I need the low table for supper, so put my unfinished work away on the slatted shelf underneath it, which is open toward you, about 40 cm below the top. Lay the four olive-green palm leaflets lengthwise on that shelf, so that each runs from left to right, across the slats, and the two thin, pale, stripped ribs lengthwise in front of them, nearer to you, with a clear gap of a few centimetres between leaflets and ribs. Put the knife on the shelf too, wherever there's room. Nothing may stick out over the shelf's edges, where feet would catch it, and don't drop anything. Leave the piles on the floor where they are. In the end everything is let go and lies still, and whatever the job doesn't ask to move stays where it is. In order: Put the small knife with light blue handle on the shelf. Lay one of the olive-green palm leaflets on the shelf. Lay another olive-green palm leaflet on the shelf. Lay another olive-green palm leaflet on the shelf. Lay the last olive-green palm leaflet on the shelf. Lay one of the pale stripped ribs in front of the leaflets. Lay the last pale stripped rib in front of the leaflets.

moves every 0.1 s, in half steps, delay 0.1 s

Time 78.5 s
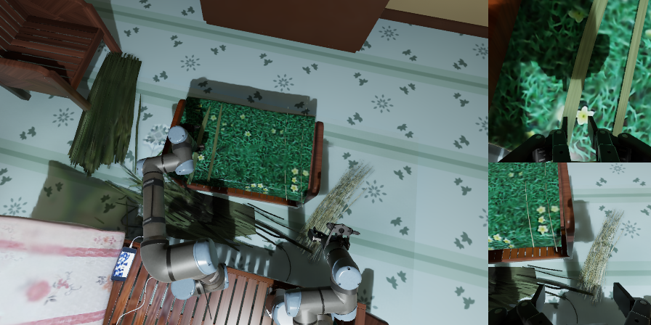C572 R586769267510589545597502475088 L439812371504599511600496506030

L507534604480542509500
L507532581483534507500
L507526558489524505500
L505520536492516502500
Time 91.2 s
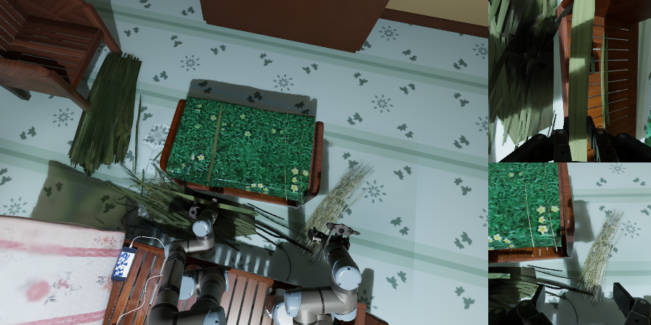C572 R586769267510589545597502475088 L465853307509589544520455587026

L566652514493492498490
L568656499493492498490
L566658485494492500490
L563654471494492500490
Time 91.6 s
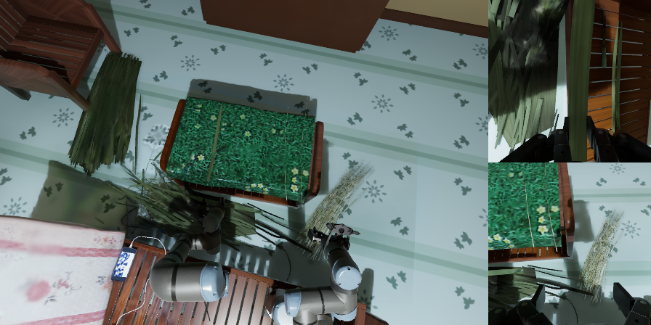C572 R586769267510589545597502475088 L472871309509590542517457589026

L558646460496494499490
L552634453496494499490
L545618451
L537600451
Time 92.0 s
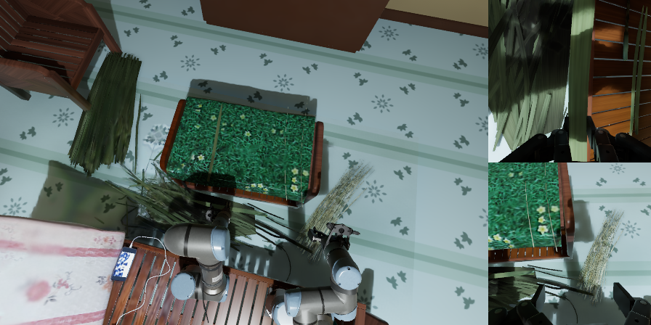C572 R586769267510589545597502475088 L479888305508591540514459590026

L528580457498496501490
L520558468
L511536480
L508520490
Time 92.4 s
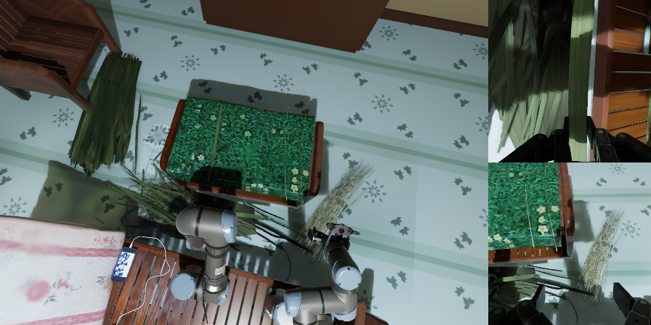C572 R586769267510589545597502475088 L483899299508592539513460591026

L503510495
L502504499
hold
hold
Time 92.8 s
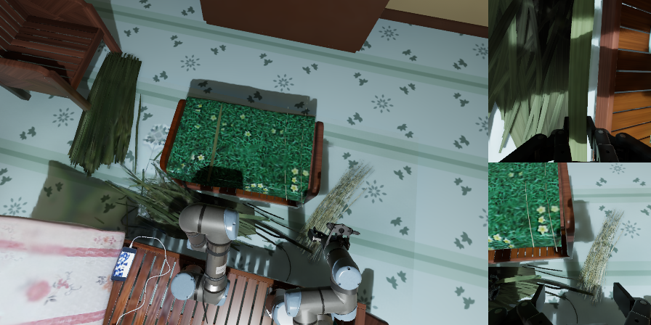C572 R586769267510589545597502475088 L484901298507592539512460591026

hold
L504504514
L511514549506500498490
L520528598512500499490
L533542657518498497490
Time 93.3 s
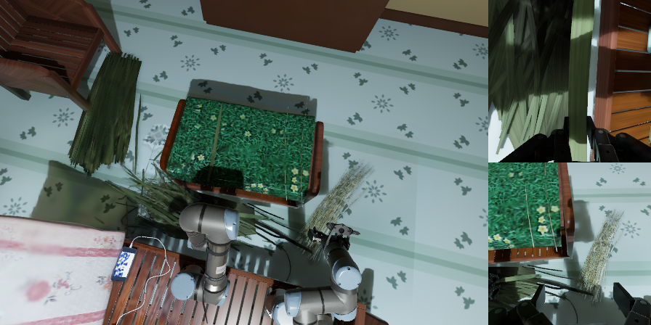C572 R586769267510589545597502475088 L484901300507591540512460591026

L545554709526498495490
L554562751530498494490
L543550702523498494490
L548552715525498493490
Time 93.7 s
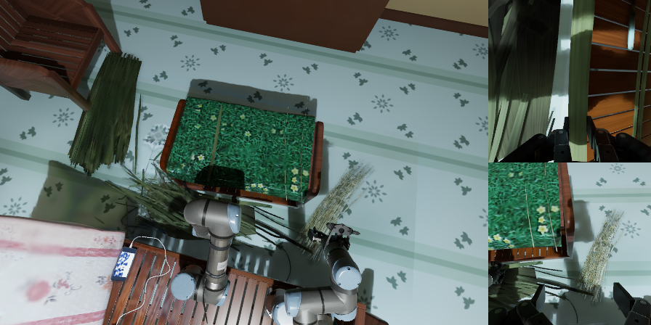C572 R586769267510589545597502475088 L489907323509587548511451586026

L549550719527498493490
L554552728529498492490
L552548722529498492490
L547540692525498493490
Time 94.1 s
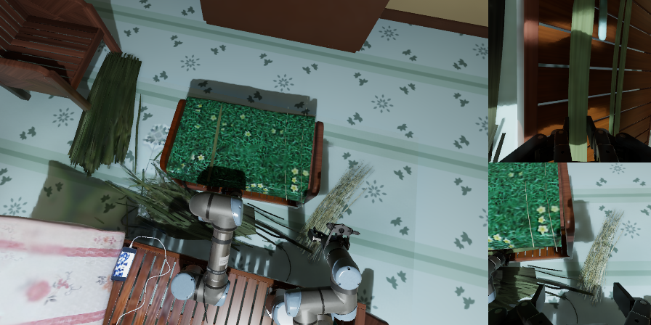C572 R586769267510589545597502475088 L495913349511581558509441581026

L536530646519498495490
L523520595512498497490
L514512554508500498490
L507506527
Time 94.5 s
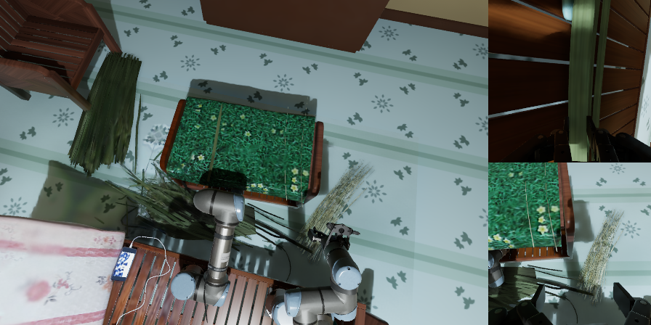C572 R586769267510589545597502475088 L500917369512575565507434575026

L504504514
L502502506
hold
hold
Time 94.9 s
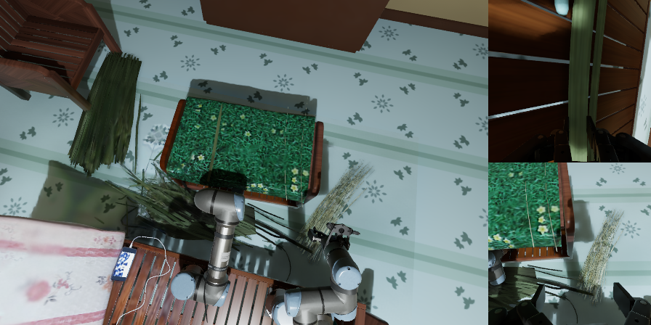C572 R586769267510589545597502475088 L500918371512574566506433574026

hold
hold
L498498499500498500514
L498496499500498500512
L497492497500498500512
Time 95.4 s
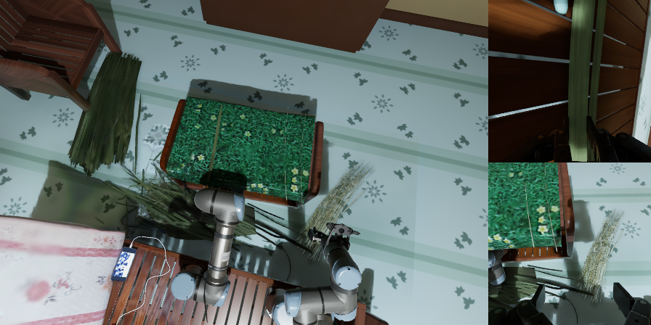C572 R586769267510589545597502475088 L501918371512574566507433574026

L499488496500498500512
L499486496500500500509
L499488498
L501492498
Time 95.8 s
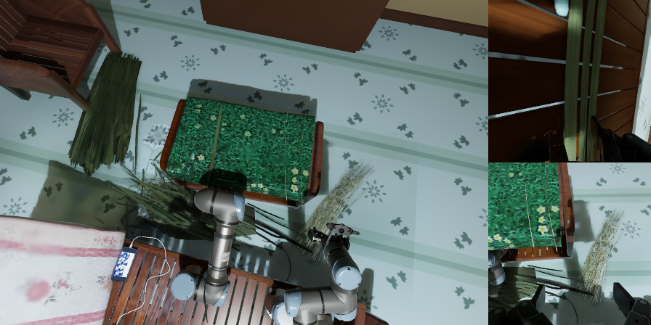C572 R586769267510589545597502475088 L500917371512574566506433574038

L502494499
L502496499
hold
hold
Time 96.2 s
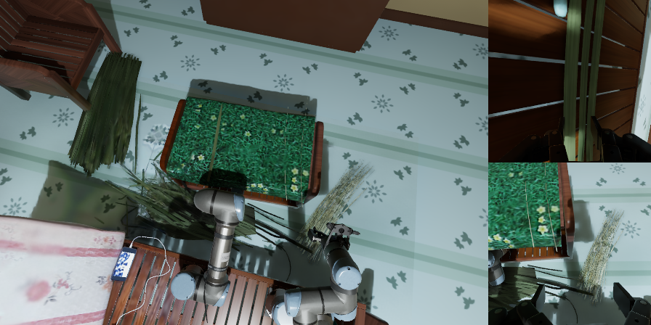C572 R586769267510589545597502475088 L500916371512574566506433574038

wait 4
L508498483499504504500
L528492435495514512500
L556484365490530525500
L574472286485546537500
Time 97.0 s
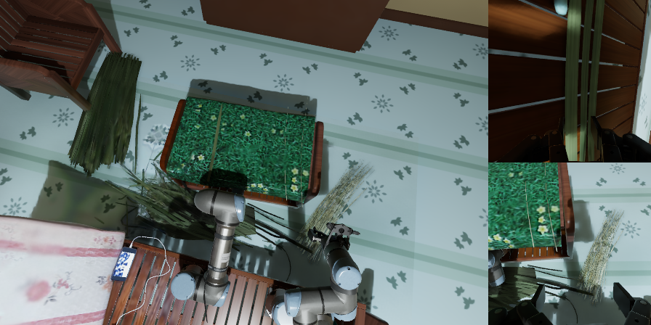C572 R586769267510589545597502475088 L502916368512575565509434574038

L581462218480562549500
L562466262484552541500
L547460237483558546500
L527458234485560545500
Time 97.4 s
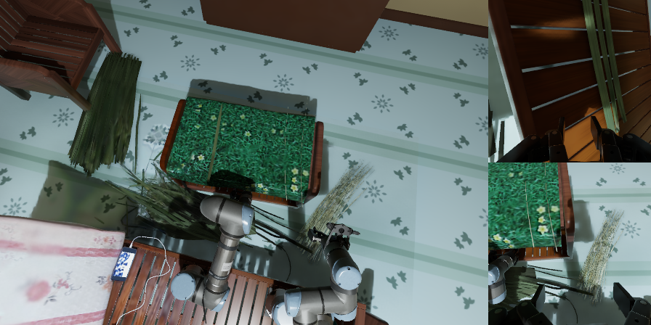C572 R586769267510589545597502475088 L511912340512581557535443574038

L515466291489546536500
L503466301488546534500
L494472344493536527500
L494480390494526518500
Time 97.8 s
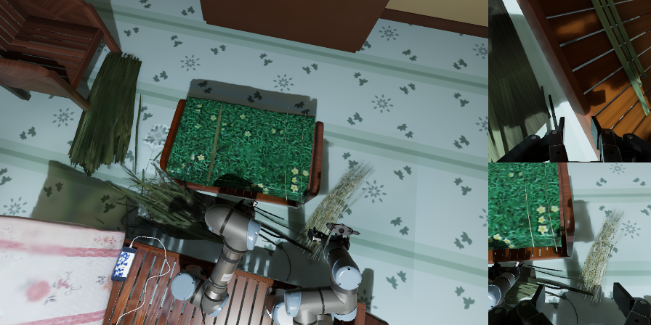C572 R586769267510589545597502475088 L514908313510586550559454567038

L494488431497516511500
L495492464498508507500
L498496484
L498498492
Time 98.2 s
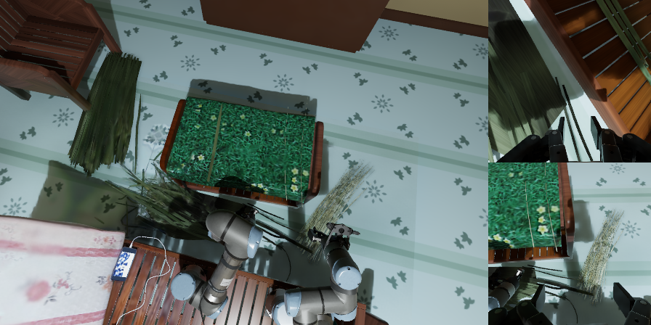C572 R586769267510589545597502475088 L513906302509588548567459562038

hold
hold
hold
hold
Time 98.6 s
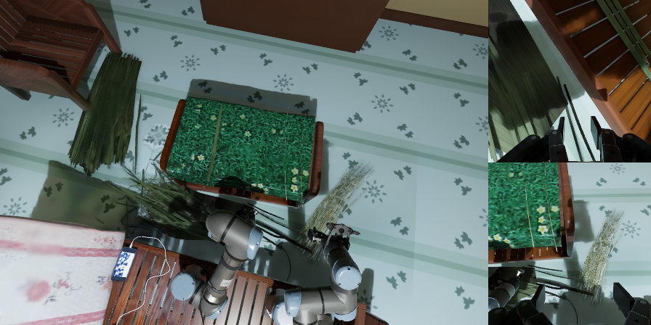C572 R586769267510589545597502475088 L513906302508588547568460562038

hold
L501494504
L504478509501504502500
L509454518502510506500
L515424527503518510500
L519390532504526514500
L522360536507532517500
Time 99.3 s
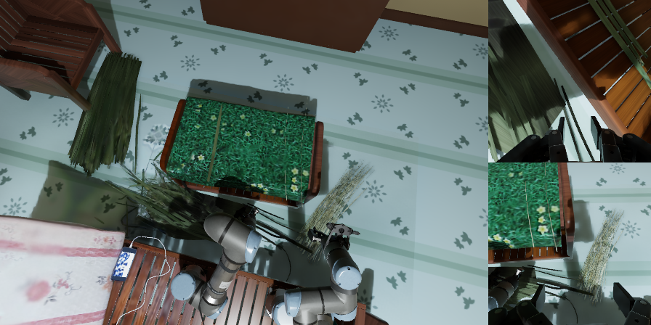C572 R586769267510589545597502475088 L514901303508588547571462559038

L521330532507538519500
L516306523508542523500
L509288510507546525500
L499278496507548527500
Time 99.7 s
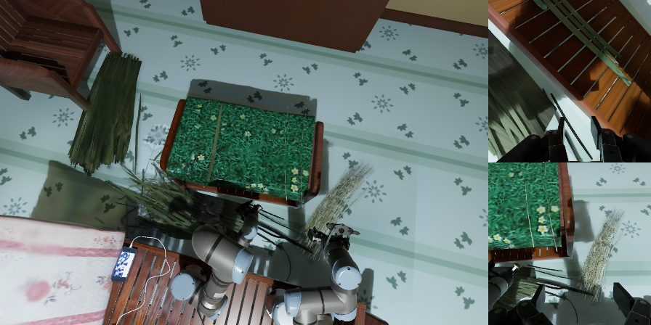C572 R586769267510589545597502475088 L517882307508587548581466547038

L488274478507550527500
L480278462507550527500
L472288447507548527500
L465304439507544525500
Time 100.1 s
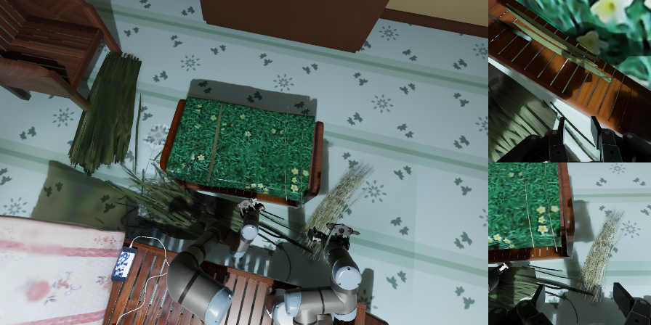C572 R586769267510589545597502475088 L516856305508587549593475528038

L462326434506540523500
L462354434505536519500
L466384441504530515500
L473416453503522512500
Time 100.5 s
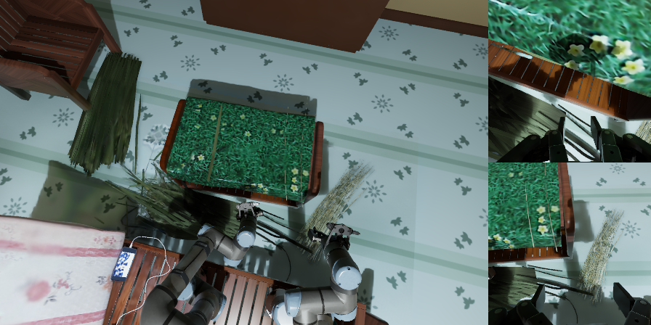C572 R586769267510589545597502475088 L511834298508586550598484511038

L482446470502514508500
L490468484501508504500
L496484493
L499492498
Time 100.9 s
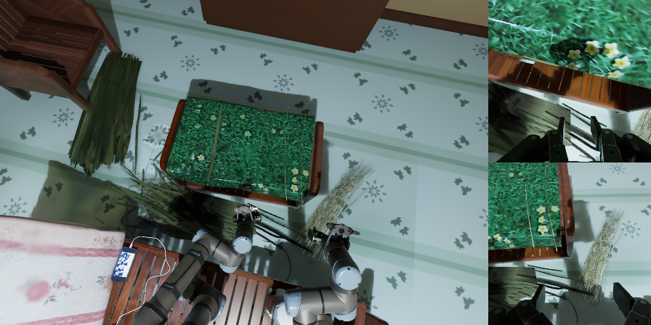C572 R586769267510589545597502475088 L509827293508586550599488504038

L500496500
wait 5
L502498506
L502494522499500502500
L503486549495502505500
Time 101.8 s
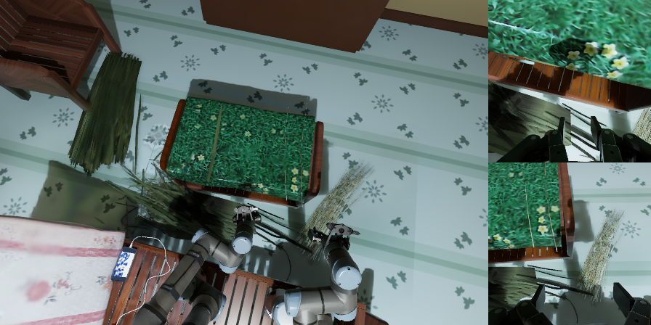C572 R586769267510589545597502475088 L509825293509586550599488503038

L503478582490502511500
L502470617485504514500
L497464652481506515500
L486462682475506517500
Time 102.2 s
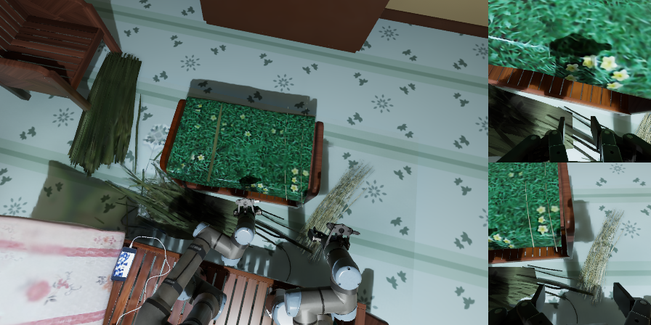C572 R586769267510589545597502475088 L509823302506588547600492503038

L474460707472508518500
L458462726470510518500
L439466739467510517500
L420472745464510514500
